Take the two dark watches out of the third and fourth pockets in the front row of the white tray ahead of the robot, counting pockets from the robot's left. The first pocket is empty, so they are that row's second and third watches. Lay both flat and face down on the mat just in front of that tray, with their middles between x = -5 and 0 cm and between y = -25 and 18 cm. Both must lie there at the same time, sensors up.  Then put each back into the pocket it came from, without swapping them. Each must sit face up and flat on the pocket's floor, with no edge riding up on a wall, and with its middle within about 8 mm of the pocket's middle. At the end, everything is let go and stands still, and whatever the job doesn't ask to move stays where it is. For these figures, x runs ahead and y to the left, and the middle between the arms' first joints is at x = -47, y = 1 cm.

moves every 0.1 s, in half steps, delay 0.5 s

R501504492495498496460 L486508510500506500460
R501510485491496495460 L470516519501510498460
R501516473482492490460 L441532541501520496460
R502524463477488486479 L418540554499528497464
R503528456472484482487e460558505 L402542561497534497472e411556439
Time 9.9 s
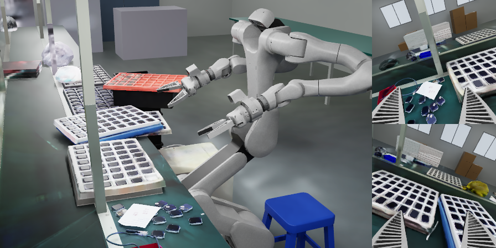C520 R472649757412536468456467584110e632613789 L514649633412535469478528594111e663589631

R502530452469484481500e451564508 L395540563497538497492e397546437
R503528450466482477500 L395532557496536494500
R503526450466480477500 L400526550496534494500
R503522448462480474500 L409516542495532496500
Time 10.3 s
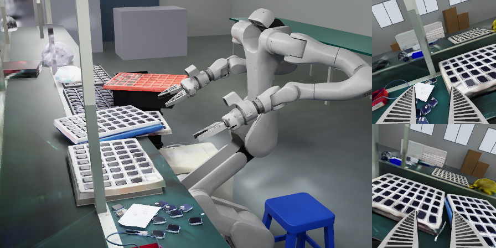C520 R473652752417538460450479584056e629618789 L505655641410538480490527596047e655594626

R503522448459480471500 L416512534495530496500
R504518446457476466500 L426510529495528496500
R505514444454474463500e387566516 L428504524495526496500
R504508446452474460500 L431498522496526494500
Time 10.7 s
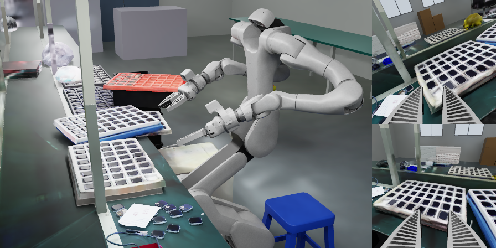C520 R474658742430539440438507578053e618630789 L488666655410543503516526595038e637601615

R504506451451472458500 L429490522496528494500
R504500453454472456500 L435492517496528492500e427518490
R503496456456474457500 L438496512494528492500e426516493
R504494457456476455500e405514524 L450508510496528488500
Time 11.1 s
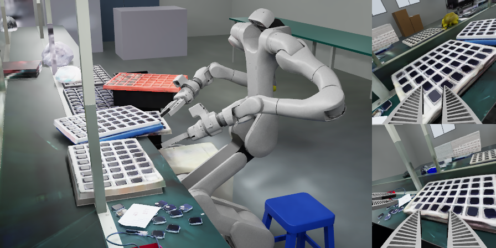C520 R477663730453530417433550555053e597644790 L474672665416549524540525588038e617603607

R506494460459476454500e412506527 L454510503494528487500
R506504466463476453500 L458512500494528487500
R508498465463476455500 L461510503495528485500
R508496465463478453500 L461508508493530485500
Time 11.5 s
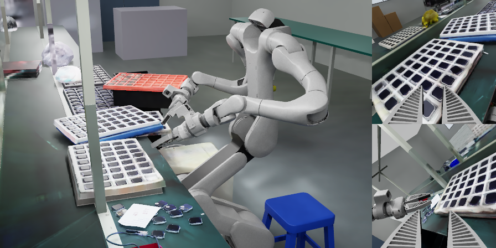C520 R479664721474513404444579526053e579650792 L466675671426556538557522579038e604605605

R506496466464480451500e427494502 L461508510493530485500
R505496472468482457500e437492505 L461502508494524487500
R498508487478486467500 L466496507495518490500
R496502492483490477500 L476496509496514492500
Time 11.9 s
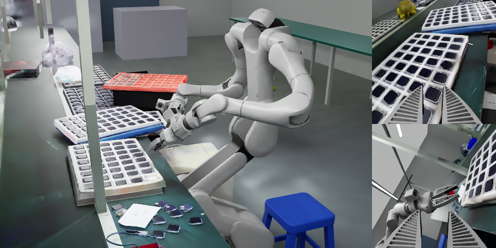C520 R482663711493487401476596489053e561652794 L461683674446567551577515562038e586606606

R495498496488494485500 L481498506496512494500
R492504506498500495500 L485502507496512494500
R492502506 L485504507496512494500
R497500503e492494523 L485502507496510494500
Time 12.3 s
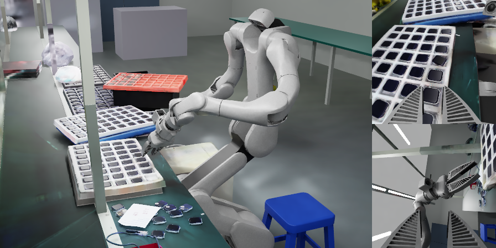C520 R486663705500468405507594468053e550651794 L457686676463574556588508548038e571605608

Re493492527 L487502508496510494500
R496508505 L488504509498510495500
L489504507498510495500
L491506507496508494500
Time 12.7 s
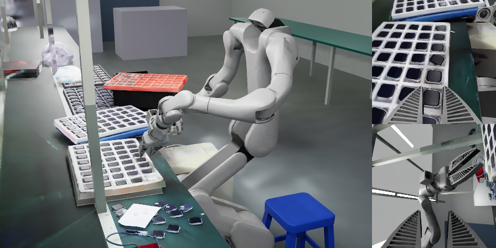C520 R485663705500465406511593465053e546650796 L456688677471577556591505541038e563603610

Re490490528 L491504507495508496500e464474513
Re490490528 L494500506e477476507
R494506504 L486488497
L492492499
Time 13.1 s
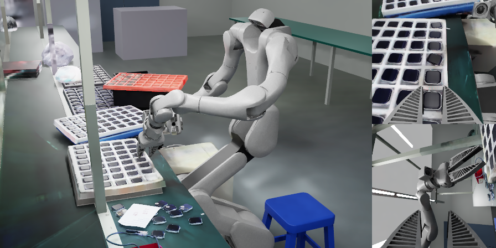C520 R485663705499465406511593465053e545649800 L455690679479580556594500534038e555600614

R505500498
hold
hold
hold
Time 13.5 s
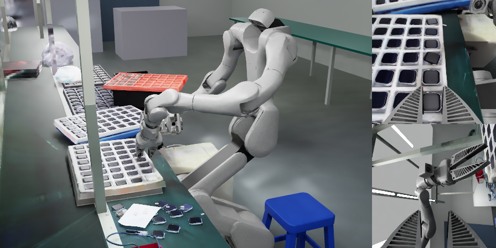C520 R484663706499465406510593465053e545648802 L454691680482581555595500531038e551598615

hold
hold
hold
L499512502
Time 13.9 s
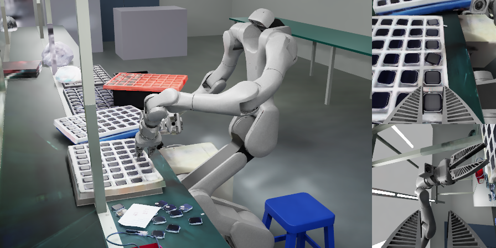C520 R485663705499465406511593465053e545648802 L454691680482581555595500531038e551598615

L499526504
L501528503
L502524501
L501514498e493494502
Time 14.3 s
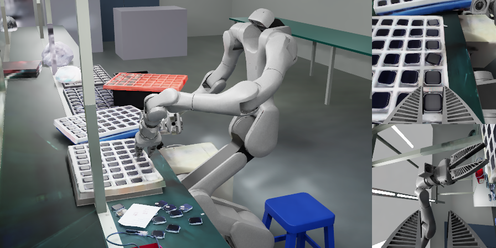C520 R485663705499465406511593465053e545648802 L454691680482581555595500531038e550598616

L501508498e496492501
L496496494
L498498495
L499500496
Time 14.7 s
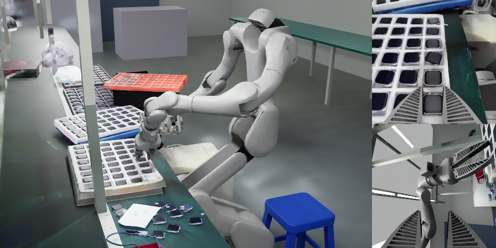C520 R485663705499465406511593465053e545648802 L454695681482581556595500531038e550599616

L499500496
hold
hold
hold
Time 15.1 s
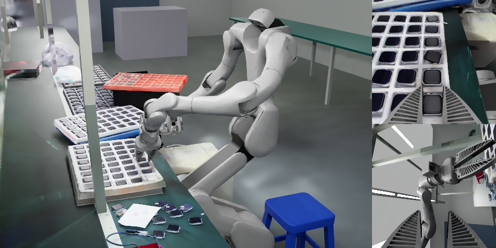C520 R485663705499465406511593465053e545648802 L454696680482581555595500531038e549598617

L501504498
L501508498
L501510498
L501514498
L502514501
L501512503e490492503
L501508503e493490502
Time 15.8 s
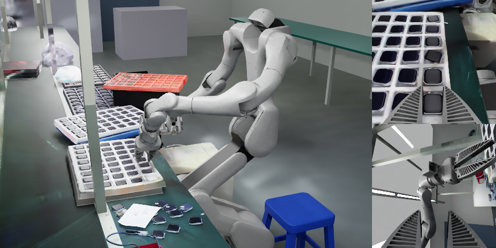C520 R485663705499465406511593465053e545648802 L453695680482581555595500531038e549598617

hold
hold
hold
L500502500500500500495
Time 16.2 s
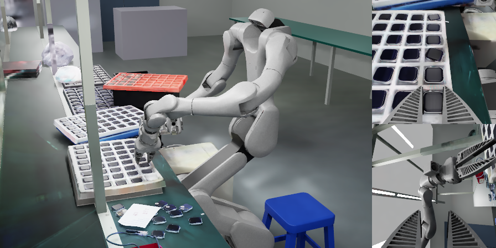C520 R485663705499465406511593465053e545648802 L454698680482581556595500531038e549598617

L500502500500500500495
hold
hold
hold
L502500501
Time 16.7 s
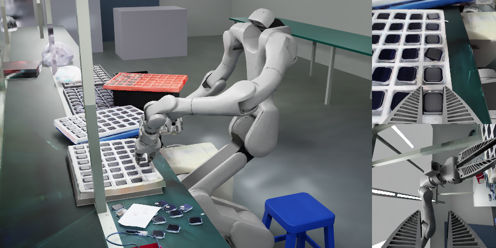C520 R485663705499465406511593465053e545648802 L453698680482581556595500531037e548598617

Le494488498
L502498501e494486498
L501488498
L500484500
L500476500
L501470503
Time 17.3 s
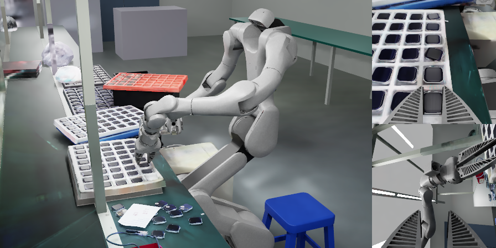C520 R485663705499465406511593465053e545648802 L453698680482581556595500531036e548597617

L501478503
L503488503
L503494503
L503494503
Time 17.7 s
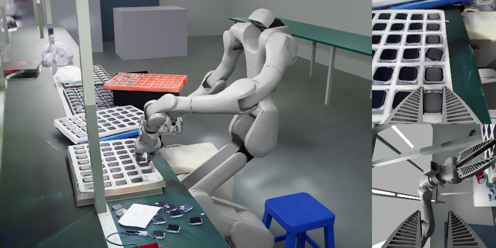C520 R485663705499465406511593465053e545648802 L453696680481581555595500531036e548595616

L501494503
L501494503
hold
hold
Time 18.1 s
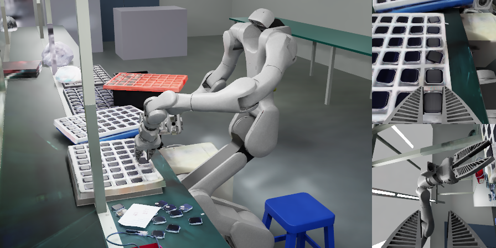C520 R485663705499465406511593465053e545648802 L453694680481581555595500531036e548594615

hold
hold
L506484502
L509468503
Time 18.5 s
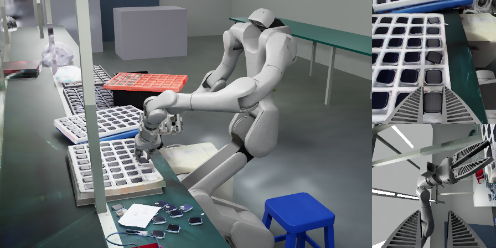C520 R485663705499465406511593465053e545648802 L453693680482581555595500531036e549594615

L530446506513500505500
L550434509526500509500
L560450504538500513500
L559466506544500513500
L556478505544500513500
L549482504542498513500
